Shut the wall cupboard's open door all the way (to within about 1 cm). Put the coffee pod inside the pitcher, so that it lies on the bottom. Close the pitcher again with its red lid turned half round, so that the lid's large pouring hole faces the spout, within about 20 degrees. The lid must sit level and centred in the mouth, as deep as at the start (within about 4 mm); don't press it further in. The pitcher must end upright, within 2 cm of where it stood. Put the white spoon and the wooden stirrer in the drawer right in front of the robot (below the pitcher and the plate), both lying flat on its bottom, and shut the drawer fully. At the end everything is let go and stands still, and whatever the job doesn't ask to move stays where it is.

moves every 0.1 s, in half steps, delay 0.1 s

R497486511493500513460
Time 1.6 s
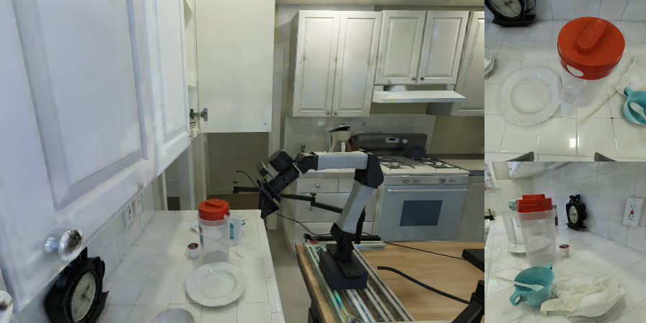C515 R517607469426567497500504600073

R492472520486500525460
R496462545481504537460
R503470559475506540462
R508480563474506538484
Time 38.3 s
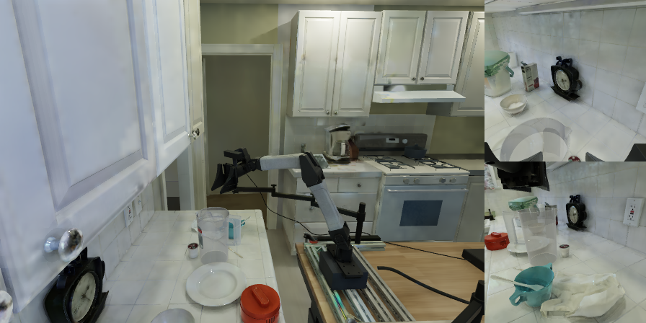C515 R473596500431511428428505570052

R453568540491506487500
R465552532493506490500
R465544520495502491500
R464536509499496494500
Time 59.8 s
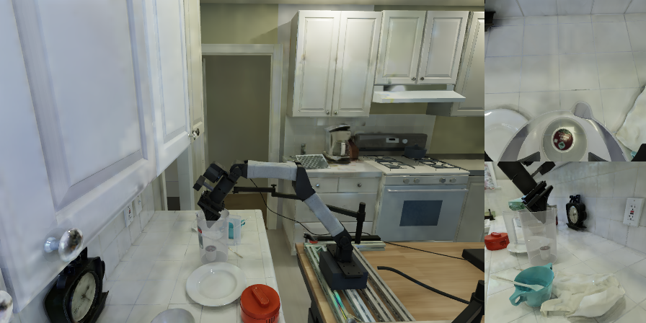C515 R467623479441581503508502600058

R497492499
R497492499
R497492499
R497492499
R497492499
R504468503504500507500
R509442504508500512500
R514412506510502520500
R521382505514504527500
R529374492513508529500
R532382479510512533500
R536420452506518529500
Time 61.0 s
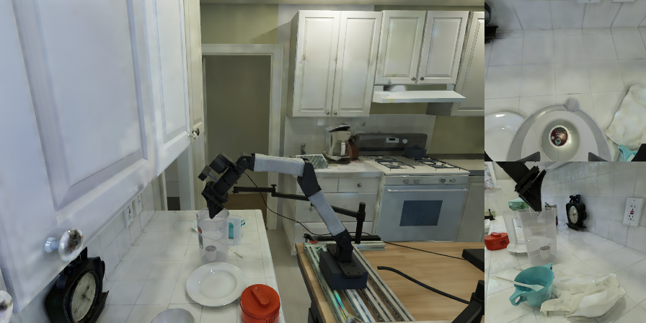C515 R470612480435575507511499599058

R540454432502522521500
R539476426500524518500
R540482430498526519500
R540480439498528519500
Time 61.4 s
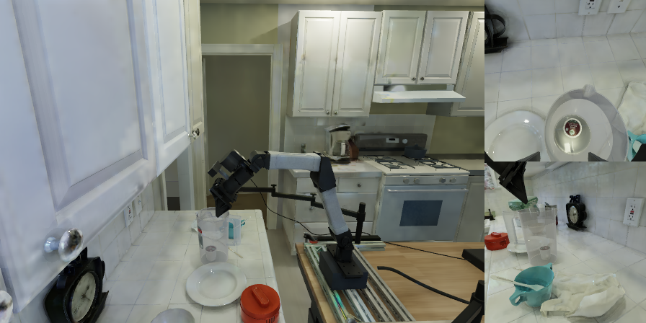C515 R478607468431571513517499598058

R542472442498530521500
R541468441498530523500
R543472440498528521500
R543482440498528519500
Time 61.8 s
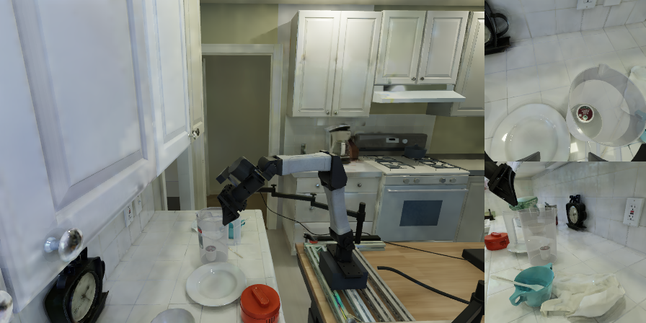C515 R486608457430568520527500596058

R544492441498528517500
R547502442499528516500
R535496467500524513500
R534500469499524512500
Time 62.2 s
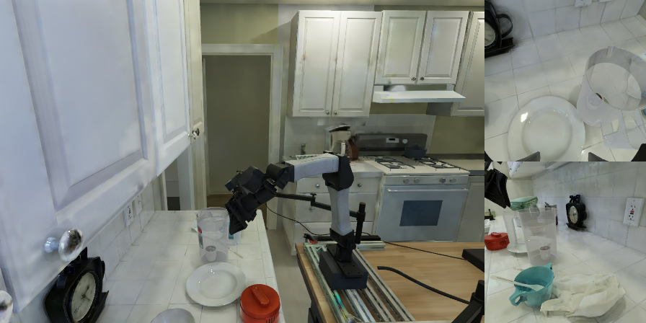C515 R493611444429565526536502593058

R537508467500524509500
R549524459503526505500
R544526468504518500500
R546540467505518497500
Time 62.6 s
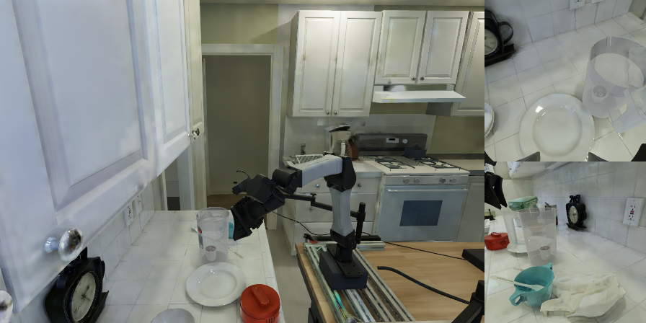C515 R497611436427561531544507589058

R545556470508522494500
R551572463511524490500
R542566472512518489500
R542558467512518492500
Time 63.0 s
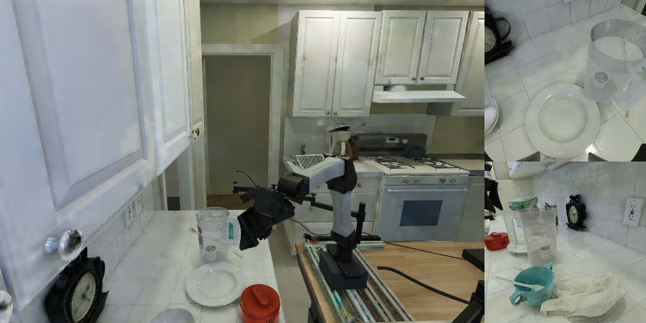C515 R503617429430561536551507586058

R538544465508520498500
R540542455509524500500
R541548448507522501500
R540546455507520501500
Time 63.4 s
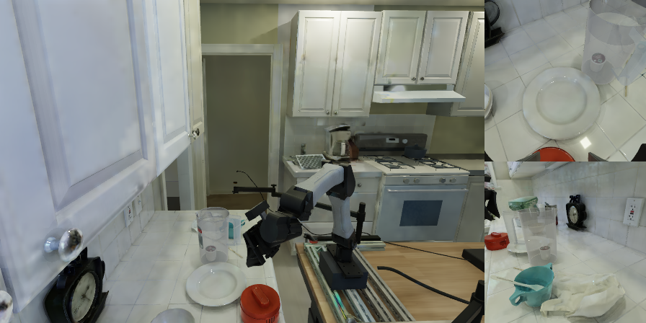C515 R508625421435562543558505581058

R535540471509520500500
R524528481508518503500
R518518486508514503500
R516516492508510503500
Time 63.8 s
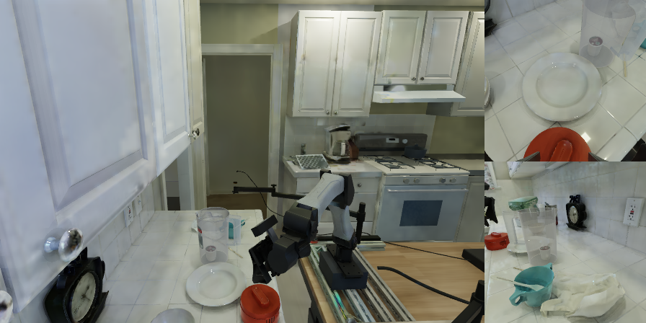C515 R513632415438562549565504576058

R514516493510506502500
R512516492510504502500
R510518493509502500500
R509516491509502500500
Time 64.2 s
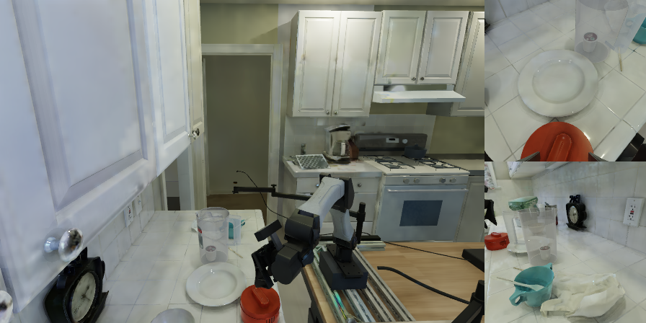C515 R515634413440561552568505573058

R508516489509500500500
R508516489509500500500
R507512492509500500500
R506506495509498500500
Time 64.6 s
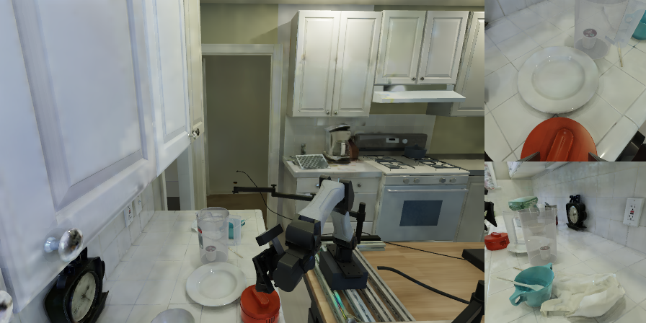C515 R515637412440560553569505572058

R503502496509498500500
R503500496509498500500
R503500496509498500500
R503502496509498500500
